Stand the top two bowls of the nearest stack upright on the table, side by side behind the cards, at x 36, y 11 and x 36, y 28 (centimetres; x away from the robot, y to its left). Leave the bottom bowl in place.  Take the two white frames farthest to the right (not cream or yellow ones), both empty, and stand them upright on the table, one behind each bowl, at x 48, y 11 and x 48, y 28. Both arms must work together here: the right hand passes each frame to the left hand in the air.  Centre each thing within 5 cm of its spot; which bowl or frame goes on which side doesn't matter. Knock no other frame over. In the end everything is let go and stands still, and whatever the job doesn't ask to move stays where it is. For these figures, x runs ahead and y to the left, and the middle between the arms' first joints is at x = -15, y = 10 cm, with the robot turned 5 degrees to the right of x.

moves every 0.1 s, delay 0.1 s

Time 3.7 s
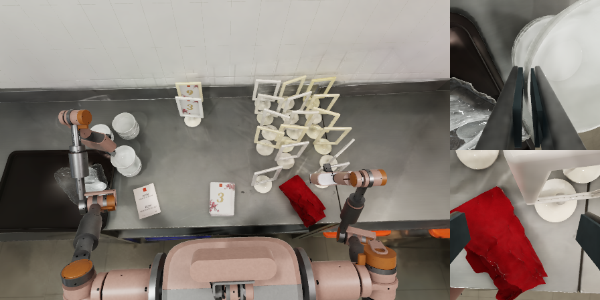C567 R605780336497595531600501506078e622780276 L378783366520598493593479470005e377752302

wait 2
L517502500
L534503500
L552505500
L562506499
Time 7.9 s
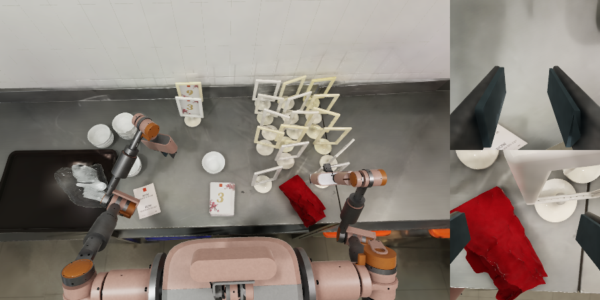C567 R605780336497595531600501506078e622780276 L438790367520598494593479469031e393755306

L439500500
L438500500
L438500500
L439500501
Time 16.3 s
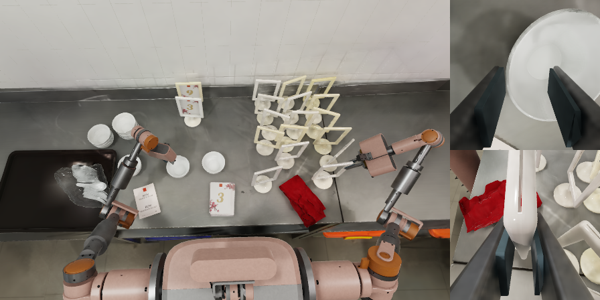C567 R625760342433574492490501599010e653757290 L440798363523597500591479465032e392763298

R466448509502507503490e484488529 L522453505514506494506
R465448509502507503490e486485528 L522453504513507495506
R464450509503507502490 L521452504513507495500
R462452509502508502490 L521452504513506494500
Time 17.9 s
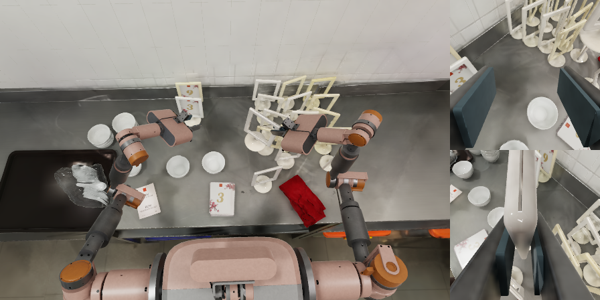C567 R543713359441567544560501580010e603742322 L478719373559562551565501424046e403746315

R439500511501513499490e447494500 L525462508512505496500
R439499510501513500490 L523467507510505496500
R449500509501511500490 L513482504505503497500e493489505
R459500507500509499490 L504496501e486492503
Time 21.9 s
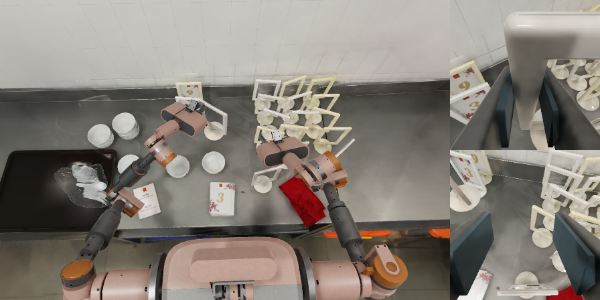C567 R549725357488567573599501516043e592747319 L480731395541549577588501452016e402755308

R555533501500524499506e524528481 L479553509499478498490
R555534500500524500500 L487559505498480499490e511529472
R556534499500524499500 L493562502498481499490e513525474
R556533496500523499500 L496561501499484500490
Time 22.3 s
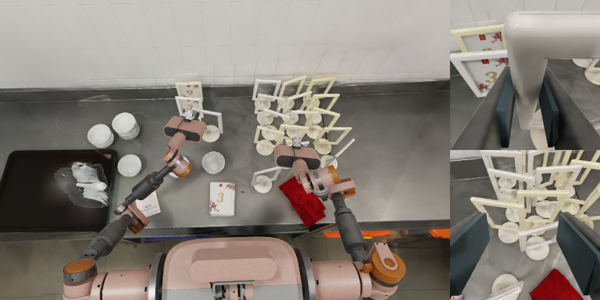C567 R569737358511567574599501484049e603756313 L473751398520549585598497479016e406766298

R557532494499523499500 L497559500499486500490
R557532492499523499500e527523472 L499551499499493500490
R557532490500522499500e527523469 L501543499e492509487
R556532489500522500506 L500529499e490504494
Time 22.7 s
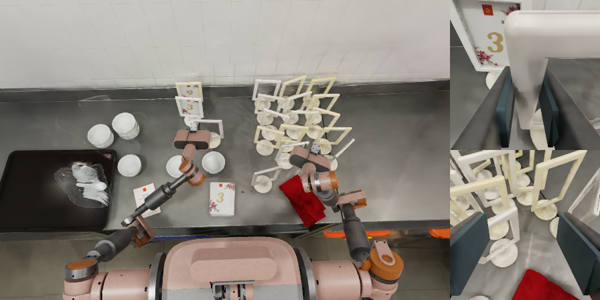C567 R593750356536566566588500452049e615765303 L473774398507550586600495494016e411774288

R557531488499522500506 L499519500
R547525490499518500500 L499509500
R538521493499515499500 L500502500
R520512496499508499500 L500500500
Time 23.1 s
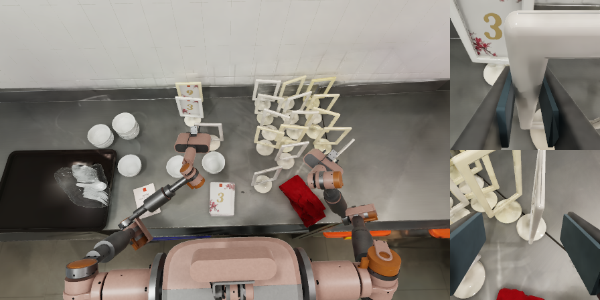C567 R614761352553567553570501429055e625771293 L472780399507550586600496494016e408775286

R506504498
hold
hold
R504511504500500500492 L500500500500500500530
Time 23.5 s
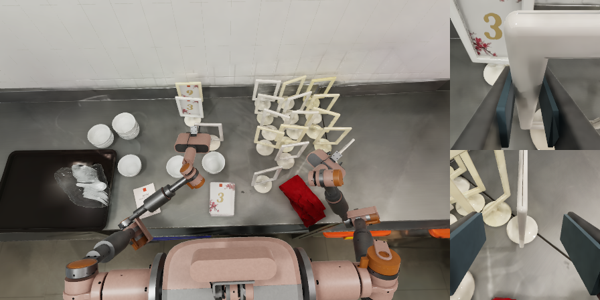C567 R617764352556567549566499425055e628772290 L472780399507550586600496494016e408775286

R508523508500501500492 L500500500500500500530
R511529508499501500488 L500500500500499500514
R512529509499501500489
R512523509500500500491
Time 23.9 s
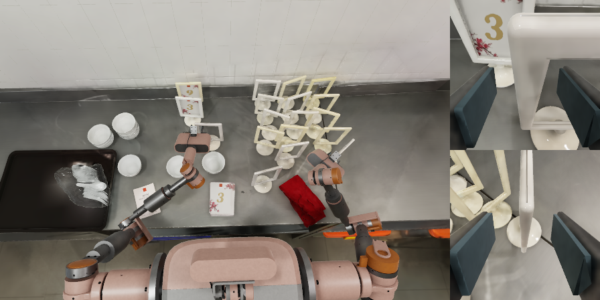C567 R621773356556566549566500425038e630775283 L472780399507550586600496495046e408775287

R512517508500500500493
R508509504500500500466
R503502501499500500467
R500500500499500500488
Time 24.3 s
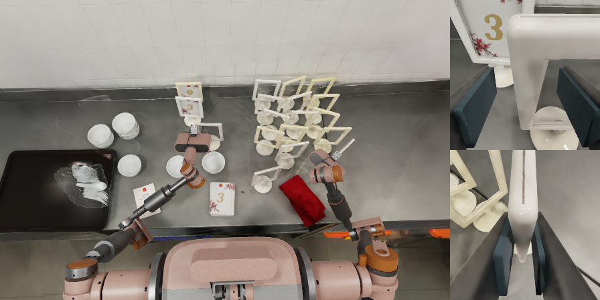C567 R624778358556567549566500425011e633777279 L472780399506550586600496495046e408775287

R500500499500500500490
R500500500500500500490
R500500500500500500490
R500489496
R501479492
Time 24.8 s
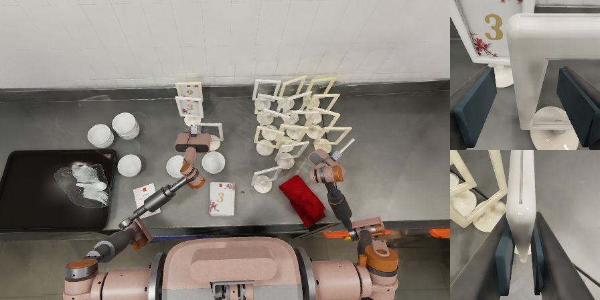C567 R624777358556567549566500425010e633776280 L472780399506550586600496495046e409775286

R501473494
R500471495
R500483498
R501495501
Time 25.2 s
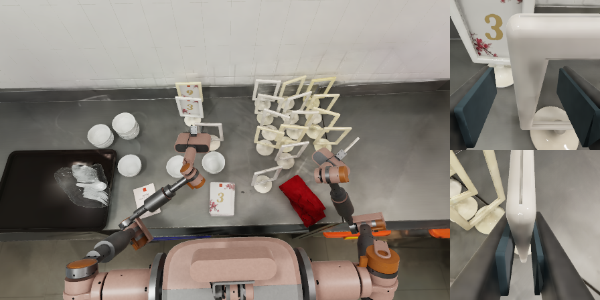C567 R624767355556567549566500425010e632773286 L472780399506550586600496495046e408775286

R500499500
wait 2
R500485501500497500490 L499492485
R500469502500493500490 L497483471
R500452506501490500490 L500468468500506500500
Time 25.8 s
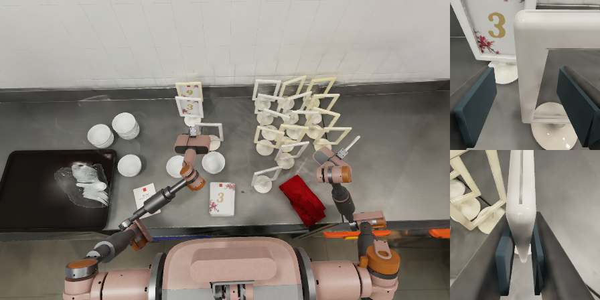C567 R624763355554567550569499427010e633771289 L472778394506550586600496496046e408776286

R499442509501487500490 L502457469500511500500
R499436510502487501490 L505450481501514499500
R500436509502487501490 L508449492501517500500e488484521
R495436506502485501490 L508447497501518500500e489479527
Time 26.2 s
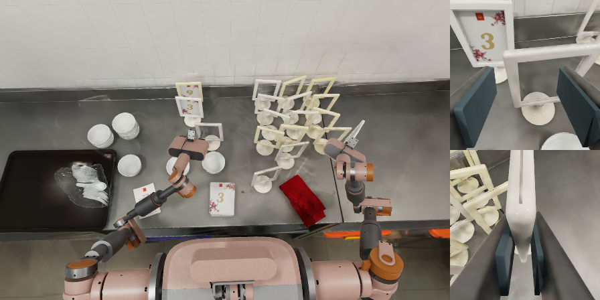C567 R624740358544567560582498442010e634758304 L474761384521550584597497477046e403773288

R490437503502484501490 L508447499501517499500
R473447502501482501490 L508447498501518500500
R457457502501480501490 L507447497501518500500
R445475503501481501490e458480524 L508446496501517500500
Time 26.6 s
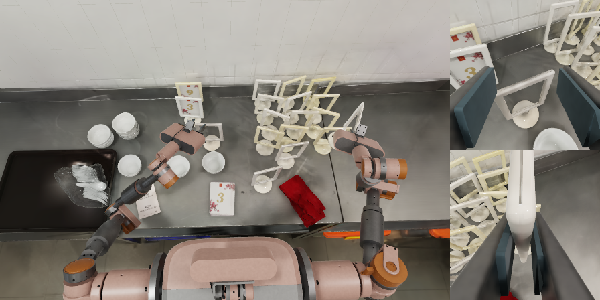C567 R616717359527567569594499465010e630741319 L478740382543550575587498452046e397762300

R439489505501482501490e452494516 L509446494501517500500
R436497504501483501490 L511447493501517500500
R435499503500483500490 L512449492500518500500
R435500503500483500490 L512454494500516500500
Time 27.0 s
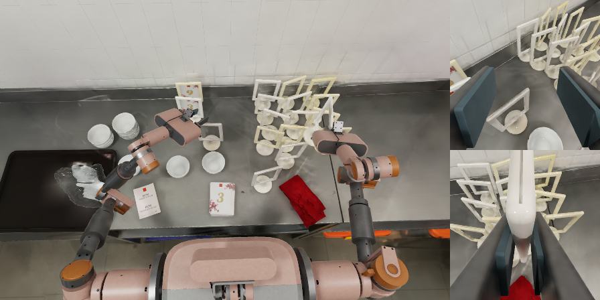C567 R587712360505567574600500494010e610737325 L484716378563550559568499427046e393745313

R436500503500483500490 L512460495501513500500e507469518
R436500504500483500490 L508477497501507500500e508484510
R436500505500483500490e458507495 L503492500
R436501505500483500490e460507493
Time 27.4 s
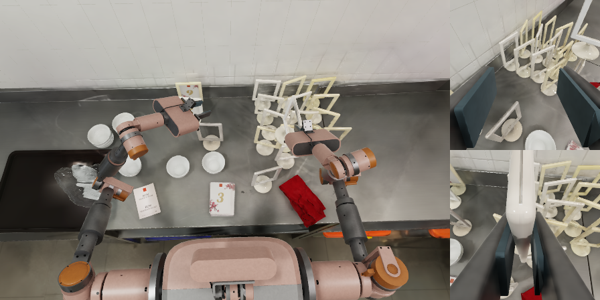C567 R564712361489566574599500515010e596738324 L487706378569550552560500420046e393736318

R436501505499483500490
R437501505499483500490
R437500506500483500490
R437501506500484500490
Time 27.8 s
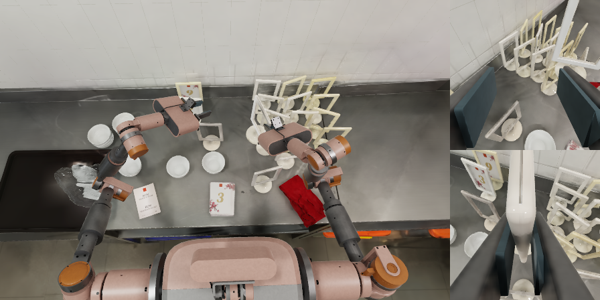C567 R537712363471566569592500539010e582740321 L487706378569550552560500420046e393736318

R438501505500484500490
R449501503500486500490
R459501503499489500490e493494501
R478500502499495500490e500494503
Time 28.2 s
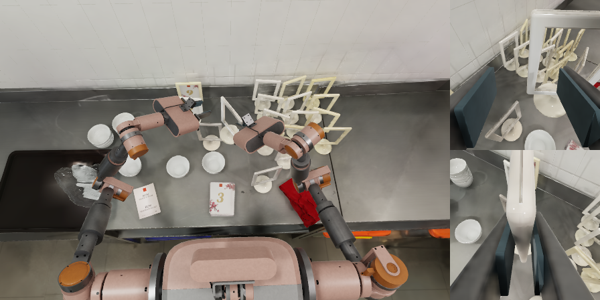C567 R514712365457567561581500558010e574740319 L487706378569550552560500420046e393736318

R495500500
hold
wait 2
L508506506
L516513512
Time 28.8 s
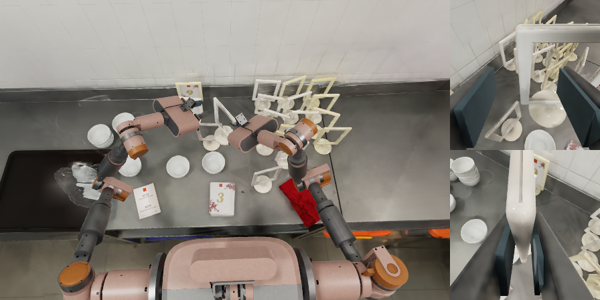C567 R510713365455567559580500560010e573739319 L487706378569550552560500420046e394737318

L520517514
L522517515
L519514513500500501492
L515512510500500501492
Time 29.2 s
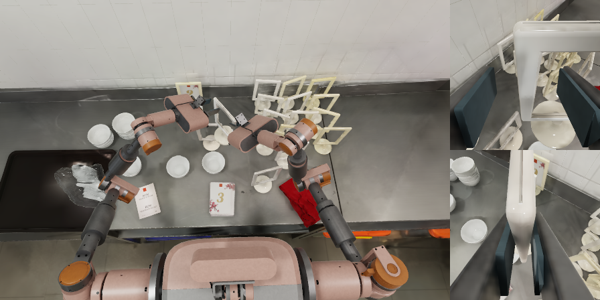C567 R510712365455567559580500560010e573739319 L495712385569550552560500420043e399738318

L508506505500500500469
L503502501500500500470
L501500500500500500490
L500500500500500500493
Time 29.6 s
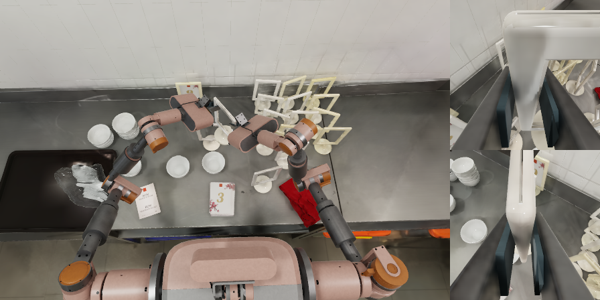C567 R510712365455567559580500560010e573739319 L498715387569550552560500420016e401739319

L500500500500500500493
L500500500500500500493
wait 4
R500500500500500500534
R500500500500500500534
R500500500500499500519
hold
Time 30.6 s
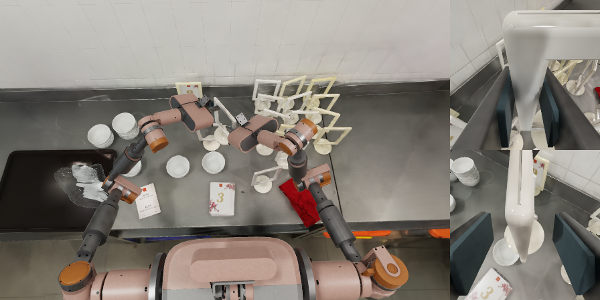C567 R510712365455567559580500561043e574738319 L498715387569550552560501420016e401739319

hold
hold
R507494491
R513488483501501500500
R529490482501505500509 L485502502500496500490
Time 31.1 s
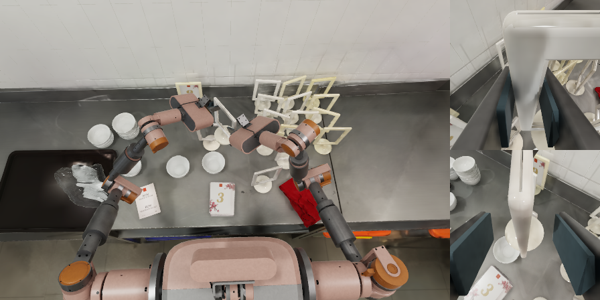C567 R512711362455567559580500561043e574738320 L498715387569550552560501420016e400739318

R544494484500509500509 L469505505500493500490
R551502491500512500513 L452508507500490500490
R552508497501513500511e529506504 L441509508500487500490
R543509499500512500509e526506503 L437510509500486501490
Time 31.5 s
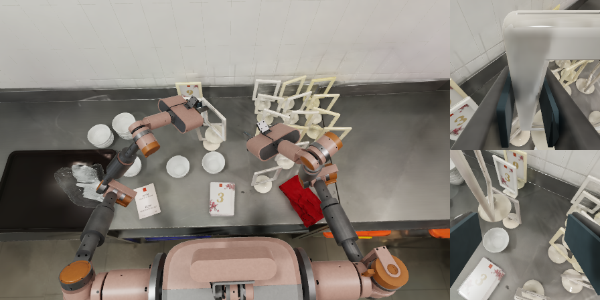C567 R533710357466567566589500546063e580737322 L480718389561551561571500429016e392744314

R534507500500509500506 L437510509500486501490
R518503500500504500500 L438512509500486500490
R506501500 L437514508500486500490
L441524508500484501490
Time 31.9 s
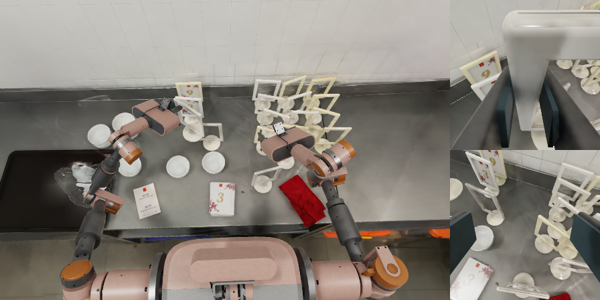C567 R542712358471567568592500539069e587739323 L458722391549551571582500443016e382749307

L446533508500482501490
L459546505499482501490
L471556503499482501490e513541464
L484562501499483501490e523544462
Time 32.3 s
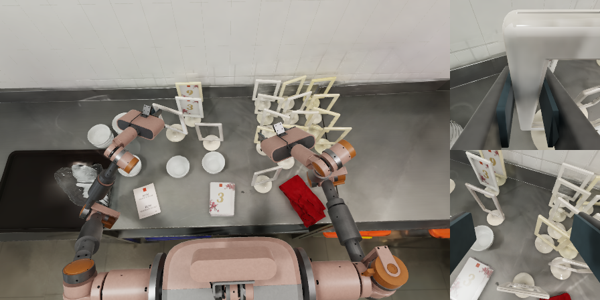C567 R542712358471567568592500539069e587739323 L436737394527551581595501468016e377760295

L493565499499483500490
L496564498499486500490
L497563498499488500490
L498554499499493501490
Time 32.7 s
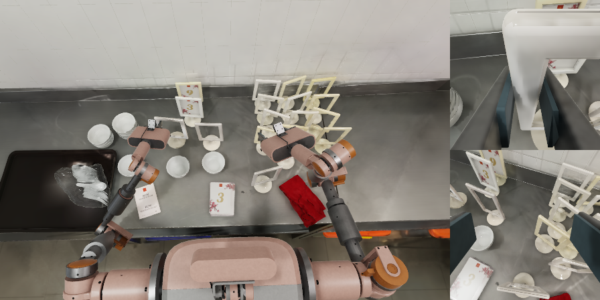C567 R542712358471567568592500539069e587739323 L432765394505551586600500494016e387775279

L500546498
L500531499
L499520499
L499509500
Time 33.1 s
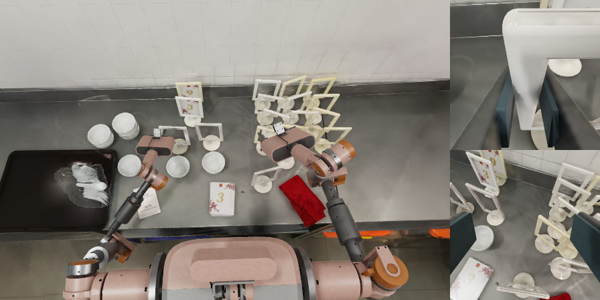C567 R542712358471567568592500539069e587739323 L433780394504553585600501494016e389780271

L499502500
hold
hold
L500500500500500500530
